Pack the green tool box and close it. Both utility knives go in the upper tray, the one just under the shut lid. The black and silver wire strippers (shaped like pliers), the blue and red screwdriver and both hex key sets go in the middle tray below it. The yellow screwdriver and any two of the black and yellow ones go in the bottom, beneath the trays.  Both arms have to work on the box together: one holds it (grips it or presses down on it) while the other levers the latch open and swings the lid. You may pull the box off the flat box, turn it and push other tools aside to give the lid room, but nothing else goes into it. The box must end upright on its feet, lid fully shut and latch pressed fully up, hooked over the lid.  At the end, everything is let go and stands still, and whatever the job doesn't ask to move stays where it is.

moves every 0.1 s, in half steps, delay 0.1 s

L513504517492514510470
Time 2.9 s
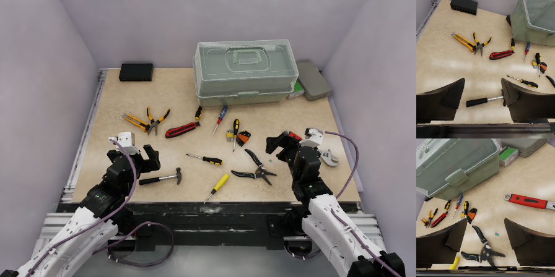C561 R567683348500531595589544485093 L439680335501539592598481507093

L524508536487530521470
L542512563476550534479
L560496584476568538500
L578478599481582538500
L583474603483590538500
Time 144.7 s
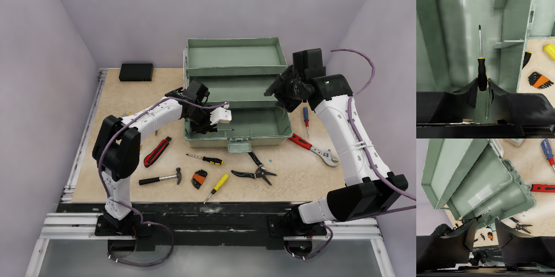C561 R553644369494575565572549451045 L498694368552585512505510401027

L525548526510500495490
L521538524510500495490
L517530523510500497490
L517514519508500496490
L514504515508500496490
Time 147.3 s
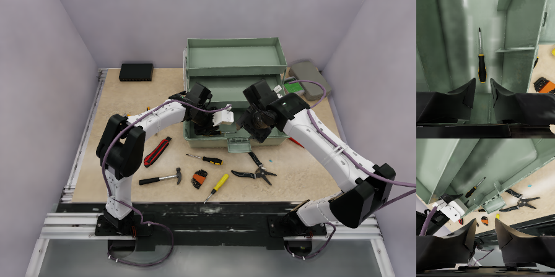C561 R529664344495591542576531442045 L500694369553584515505514401038

R437620368482516460500 L468352470
R447618382487516457500 L442372455496488501500
R459612393490518456500 L416390442492474499500
R479590414495518460500 L377416420490450499500
R494570432497516465500 L350436408488430498500
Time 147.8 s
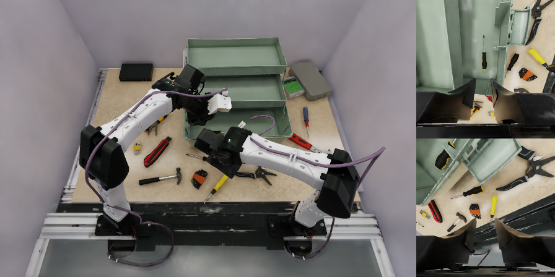C561 R509684320511594533580512441045 L494669365554582520511516402038

R511538462500514475500 L337456403486418497500
R520512484502510482500 L339460409487412494500
R527498495503506486500 L353466422490414492500
R529498495503504486500 L365476426488420492500
R530500493501502485500 L392486439490434492500
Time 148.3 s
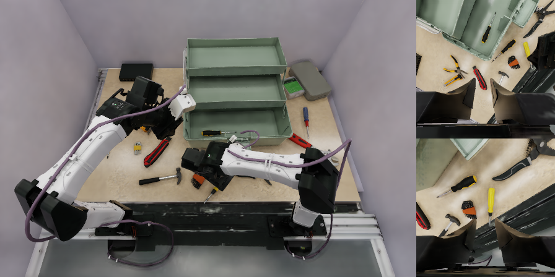C561 R506690314519593531577506436045 L463657346543579543559511420038

R530500493499500485500 L414496449487446495500
R528500493499500485500 L448506467488466498500
R522500493499498489500 L471512479489480501500
R512500496498498493500 L483516488490490503500
R505502498 L486514491492494504500
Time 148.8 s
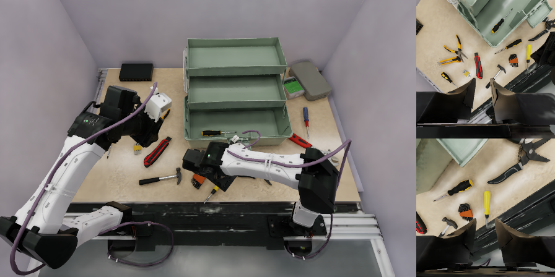C561 R509690313524592532576502435045 L453655341536579550575507434038

R501502498 L487508494495496502500
L489508494495496502500
L491508495
L493506496
L497504497
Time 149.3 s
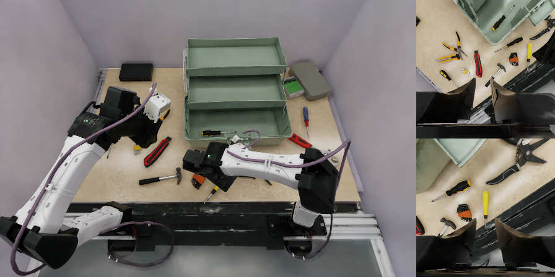C561 R510690313525592531576501436045 L452656340535580549576506435038

hold
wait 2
R500524500
R501548503
R505568504500498500500
R512584502
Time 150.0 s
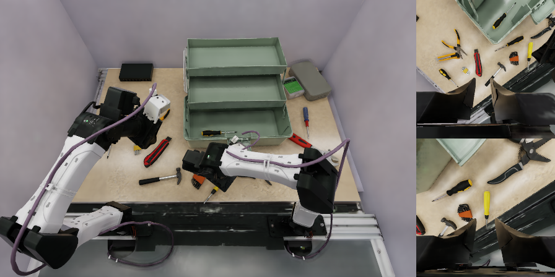C561 R509692313524592532577502436045 L451656340534581548576506436038

R509570505
R504554508
R501542509
R504538508
R508540507
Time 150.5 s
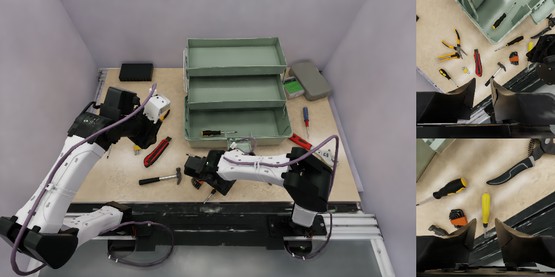C561 R510703313524592532578501437045 L451656340534581548576506436038

R511540506
R511532504
R513524505
R511516504
R513514505
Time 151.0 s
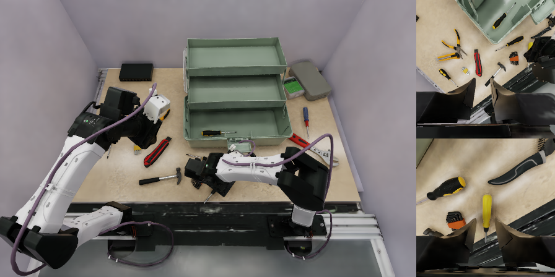C561 R509707313523592532578502437045 L451656340534581548576506436038

R516514503
R516512501
R516510501499500497460
R509506503501500498460
R503502503502500501467
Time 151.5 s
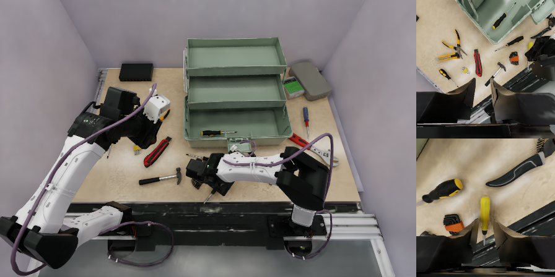C561 R511708313524592531578501437026 L451656340534581548576506436038

R501500503502500501483
R501500503502500501483
R501500503502500501483
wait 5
R501468498
R500438494
R504396499502502501490
R507358504503506503490
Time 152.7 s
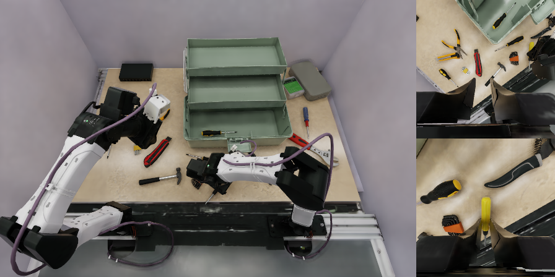C561 R512707313526592531578499437018 L451656340534581548576506436038

R531330526509516510490
R562322540511526510490
R597330557512534508490
R608338567513538506490
R613370583517544506490
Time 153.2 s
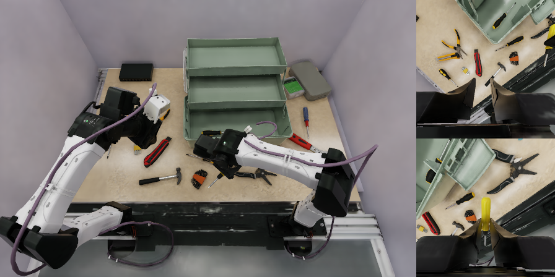C561 R518680321523592533569509428018 L451656340534581548576506436038

R617396597519548507490
R618436612523550506490
R611458625525550507490
R602474634530544506490
R592480646532538507490
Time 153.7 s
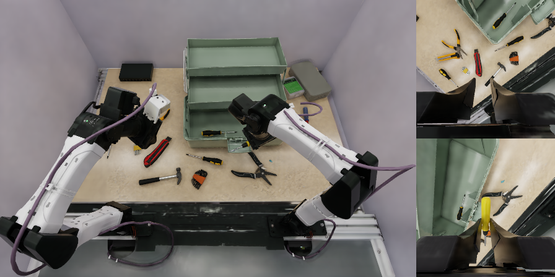C561 R542668342533589531539517409018 L451656340534581548576506436038

R577488645530532504490
R568496642528528503490
R545490621527520503490
R533482602527516503490
R513472572522508503490
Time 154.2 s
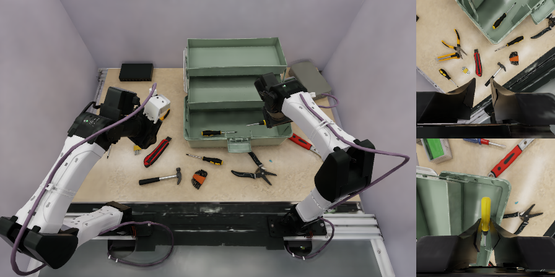C561 R559672364540586531516526405018 L451656340534581548576506436038

R500470549520502503490
R493470532516500501490
R492470525514500503490
R493472521512500502490
R493472521512500502490
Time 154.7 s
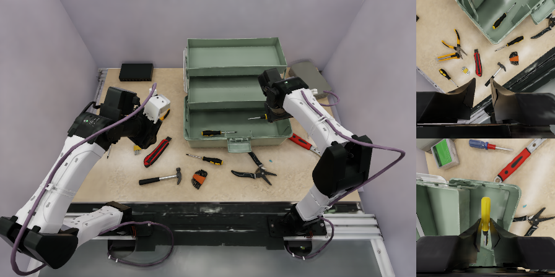C561 R561672369540585534514531406018 L451656340534581548576506436038

R494474517510500501490
R495482513508500501490
R496490505
hold
hold
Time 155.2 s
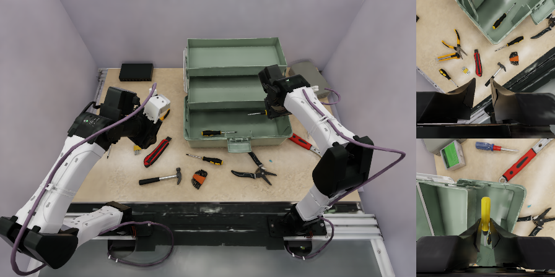C561 R560669372540584537514535407018 L451656340534581548576506436038

hold
R496500494500480500490
R489500488501460498490
R482502479499434496490
R471500469497414497490
R464496471499402497490
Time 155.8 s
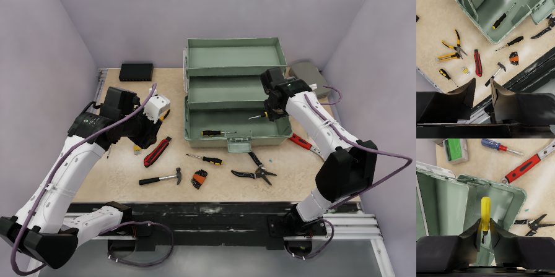C561 R560669370536583544530534411018 L451656340534581548576506436038

R460500476498394499490
R457506477499390497490
R455508476499388497490
R450508479499386497490
R448504480498386499490
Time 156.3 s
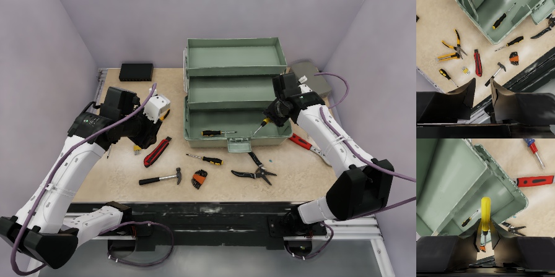C561 R556669365510583555575530441018 L451656340534581548576506436038

R446502484500386500490
R446504486502386501490
R443502493518390496490
R443500499534396493490
R442498508549400494490
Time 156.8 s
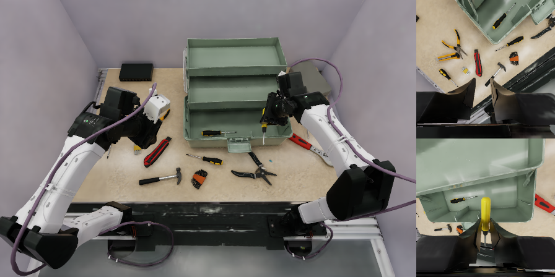C561 R551670363479583552597525499018 L451656340534581548576506436038

R443498506557402494490
R440486515563402494490
R435476522569402496490
R431476527569402496490
R428478526569402496490
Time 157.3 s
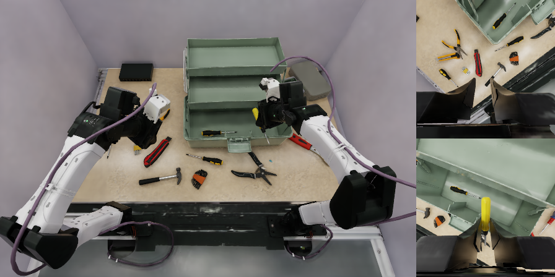C561 R546672366458570558585509551018 L451656340534581548576506436038

R428478524570400494490
R428480524570400494490
R432486519565404495490
R435498516561408496490
R440502507549418498490
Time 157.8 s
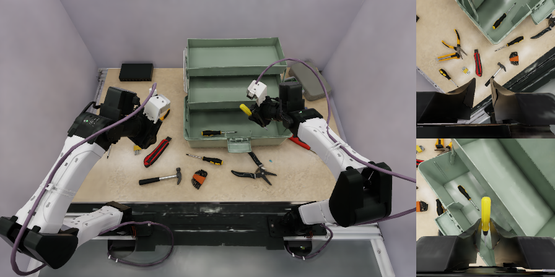C561 R538669371436555554553481583018 L451656340534581548576506436038

R451502502542428500490
R461496497530448504490
R470488496521464507490
R474482495515474512490
R477484494509480511490
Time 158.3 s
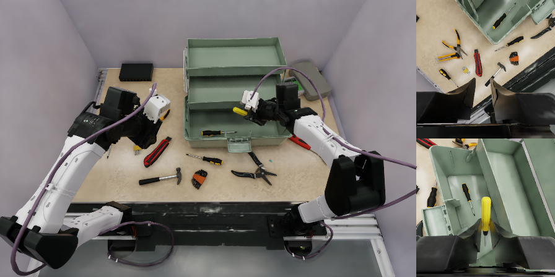C561 R534672372425551543527464589018 L451656340534581548576506436038

R479484495506484513490
R481488493504486512490
R483490494502488511490
R486494493501490509490
R488498492500492506490
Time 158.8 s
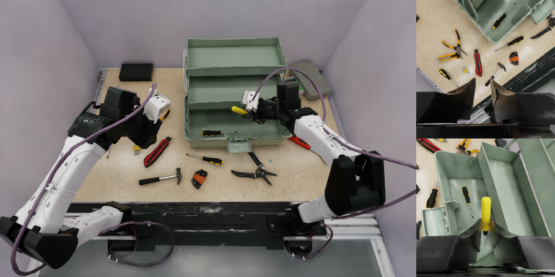C561 R532670373422547541524461589018 L451656340534581548576506436038

R492502493499494504490
R498504495
R499506496
R501506496
R503506497
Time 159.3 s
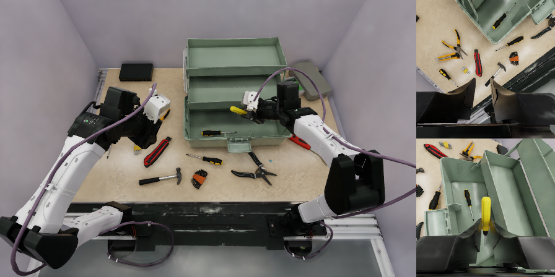C561 R530669372419544538521461590018 L451656340534581548576506436038

R503506497
R503506497
R503506497
R503506497
R503506497
R503504499
R503504499
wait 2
R506520506
R510538514499502497490
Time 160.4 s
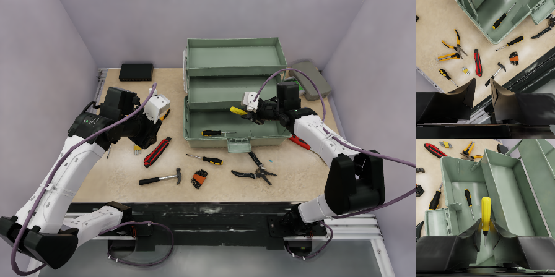C561 R531670372419545538521462590018 L451656340534581548576506436038

R514556520
R517562525
R517558529
R515552531508498501490
R512548532510496501490
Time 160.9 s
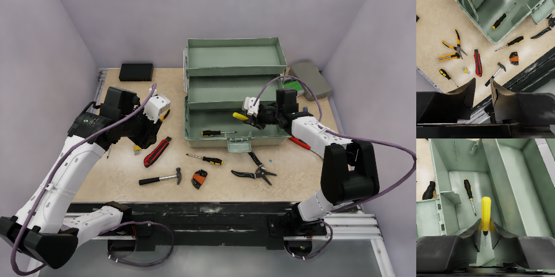C561 R535682374421549538523466591018 L451656340534581548576506436038

R509548529509494503490
R509548529511494504490
R509548529511494506490
R508542526511494506490
R506538525511494506490
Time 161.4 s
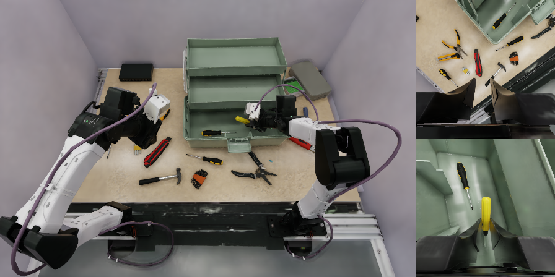C561 R539695378422550538523466591018 L451656340534581548576506436038

R503526522511494506490
R503526516507494504490
R499522508
R499516502
R498512499
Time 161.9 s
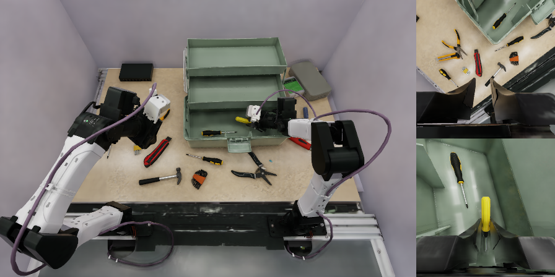C561 R541700382420546539521461589019 L451656340534581548576506436038

R499510497
R499508497
R497508497
R497508497
R499508497
R499506497
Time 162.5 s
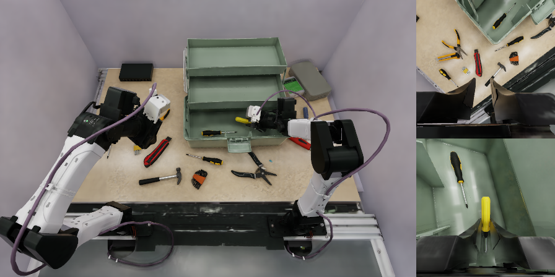C561 R540700382420546539521460589019 L451656340534581548576506436038

R499504497
R499504496
R499502497
hold
hold
R499500497498502499514 L469518517503488499518
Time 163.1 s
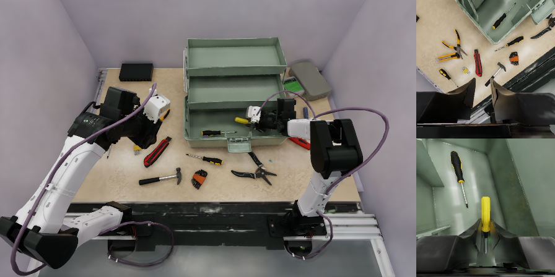C561 R540701382420545538521461590019 L451656340534581548576506436038

R501500498498502499512 L440534534506478496518
R492478491498502499511 L399562558507462492512
R484450490 L380576573510456491500
R479424487506500500500 L374582583514456490500
R477398488511500499500 L375580592518458491500
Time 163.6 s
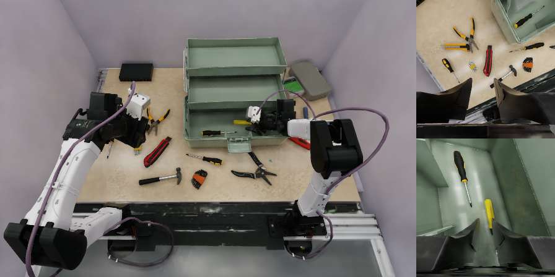C561 R540702379420548536522467592029 L434666346523580556590504457056

R465374484515500499500 L375580599522460493500
R460366482515500499500 L372578602523460493500
R458360481513500498500 L378570597525462496500
R460354482513500498500 L383562595525462496500
R474360470510506497500 L407546580522468497500
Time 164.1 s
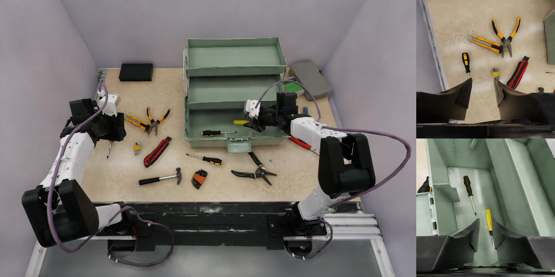C561 R535684374419547536522467592029 L408684361506575565599502488056

R486370455505512498500 L425536565520472496500
R529400423495530496500 L456518542516484497500
R564422401487544495500 L476506526511490499500
R594444386479558495500 L490504511506496500500
R612466378470566494500 L496506505
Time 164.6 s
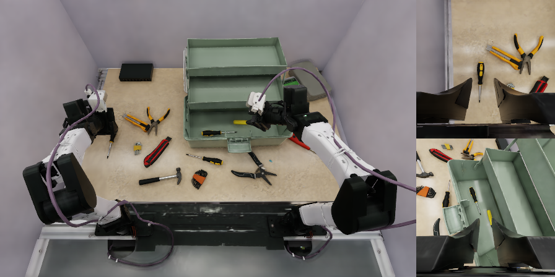C561 R536664362424549543532469590029 L397689370498569572600502501056

R621478396463578496500 L498510499
R622486409459584496500 L499512497
R607492435460584499500 L499514496
R593488458465580498500 L499512496
R572476480477566499500 L499508497
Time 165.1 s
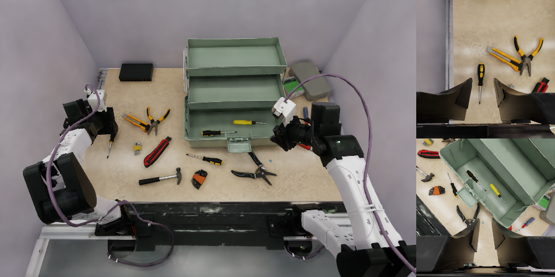C561 R556659342448562559568489572029 L396689371498568573600502501056

R560466493488554498500
R542470500499536496500
R528474505506522496500
R518476510510512495500
R513472513513508494500
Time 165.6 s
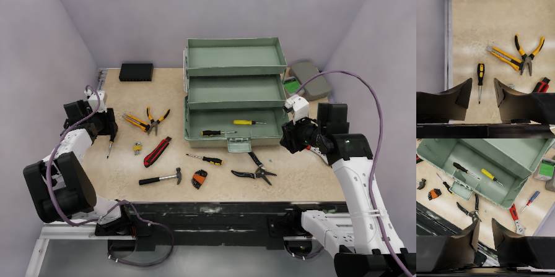C561 R563659338464571561585498553029 L396690370498569573600501502056

R512470515515506494500
R511470517516504495500
R507470515516502495500
R506476515514502496500
R504480514511500498500
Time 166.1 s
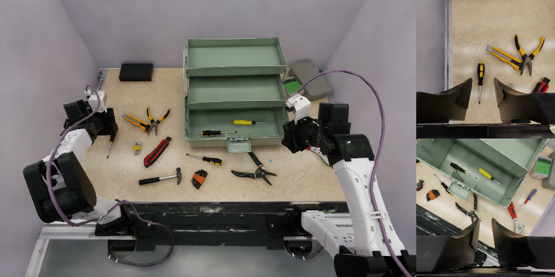C561 R564657339466570563586496551029 L396690370498569573600501502056

R501488511509500499500
R499496508
R499500504
hold
R499506497
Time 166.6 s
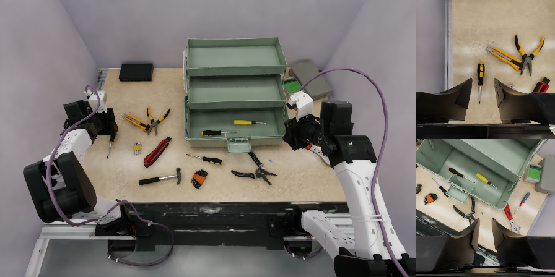C561 R565655341467567567586492550029 L396690370498569573600501502056

R499506497
R499506496
R499506496
R499506496
R499506497
R499508497
R501508498
R501508498
R499506497
R499506497
R499504497
hold
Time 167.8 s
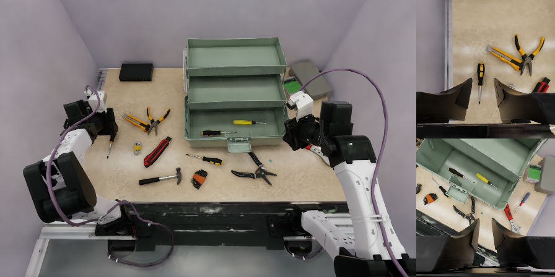C561 R565655340467567567586492550029 L396690370498569573600501502056

hold
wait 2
L497522508500504500500
L494546517500506500500
L492564523500510500500
L495570526502514501500
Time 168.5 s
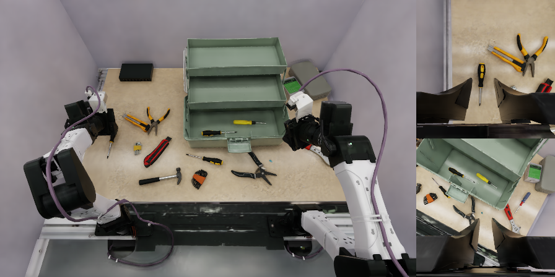C561 R565655340467567567586492550029 L395694372498570572600500502056

L499554521506516502500
L503542516506514502500
L507532511506512502500
L508530509506508502500
L509532503504508501500
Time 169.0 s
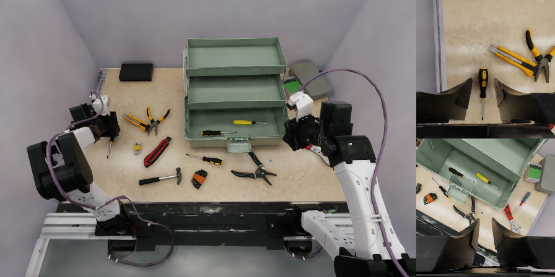C561 R565655340467567567586492550029 L394703376501569572600500499056

L510536501502508501500
L511526498502508501500
L511518498502506501500
L513510494502506501500
L513510494500506500500
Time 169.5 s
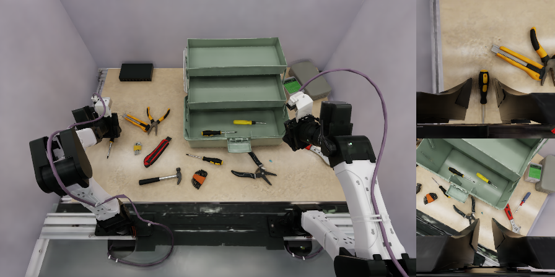C561 R565655340467567567586492550029 L393706377501568573600501498056

L513510492500506500500
L514512490498506499500
L513510492498506499460
L510504497499506502460
L506500500499504502460
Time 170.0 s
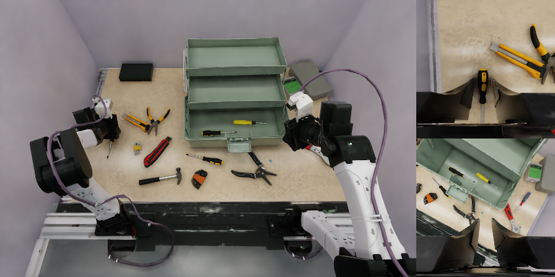C561 R565655340467567566586492550029 L394707376502569573600500497026

L503500499500502500474
L503500499500502500474
L503500499500500500474
hold
hold
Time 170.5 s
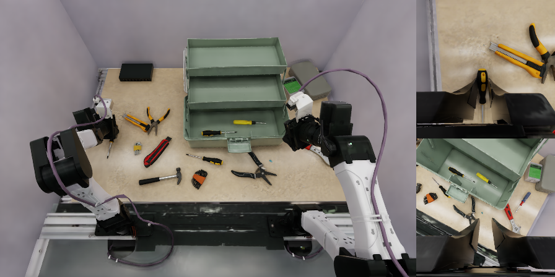C561 R565655340467567566586492550029 L394707376502568573600501496026

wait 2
L503470491
L503440484
L541412480501510503490
L573390485505522504490
L617392492508534507490
L642406492506542506490
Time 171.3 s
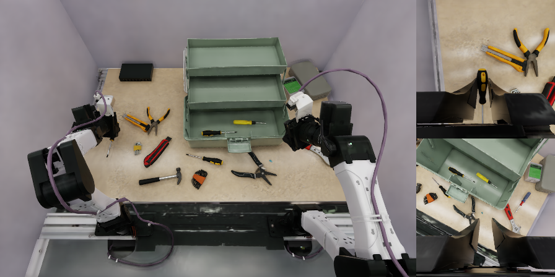C561 R565655340467567566586492550029 L402697373506567574599502490026

L651414493504544508490
L646416493506542508490
L640408498508540509490
L637402501511538510490
L638400503511538510490
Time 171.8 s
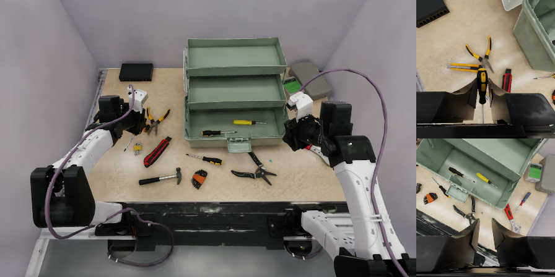C561 R565655340467567566586492550029 L435683371529566569590505457026

L639404501513538513490
L641414502513538513490
L643428503511538512490
L647452504511540510490
L648468507511540510490
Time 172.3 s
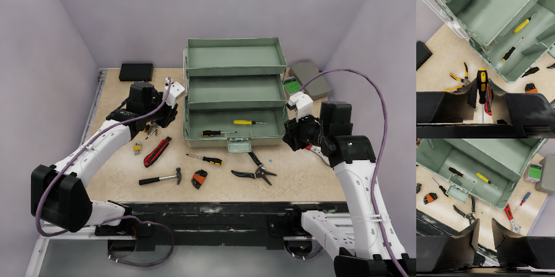C561 R565655340467567566586492550029 L468668370548563562572513432026

L652482506514542509490
L657484510517542506490
L662486516520544503490
L665486519523544500490
L672480521524546498490
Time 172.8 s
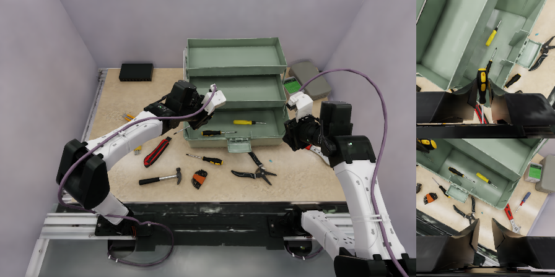C561 R565655340467567566586492550029 L500671367561565545546518413026

L678478519525548494490
L672474517523548493490
L661478513522546493490
L631478511519538494490
L606482507514532496490
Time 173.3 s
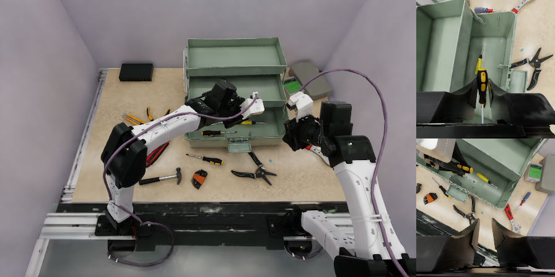C561 R565655340467567566586492550029 L533673368573561531518527405026

L560482504509522499490
L530480506507512498490
L507480504504506499490
L504480508
L504478508
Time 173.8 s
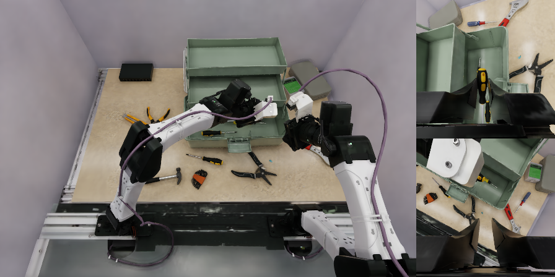C561 R565655340467567566586492550029 L543674368576560525507530405026

L505476510
L505478510504500495490
L504488508
L501500504
hold
